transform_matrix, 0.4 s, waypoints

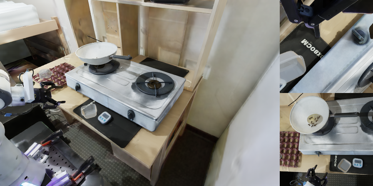R 332 222 107, 86 -27 -43, 48 69 54, 85. Camera 101 -466 624, 61 44 -65, 58 -81 -1
matrix: -0.150 0.483 0.863 0.332 0.671 0.690 -0.270 0.222 -0.726 0.539 -0.427 0.107; gripper: 0.085

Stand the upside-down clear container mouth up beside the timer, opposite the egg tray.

matrix: -0.147 0.519 0.842 0.346 0.953 0.301 -0.020 0.331 -0.264 0.800 -0.539 0.107; gripper: 0.084
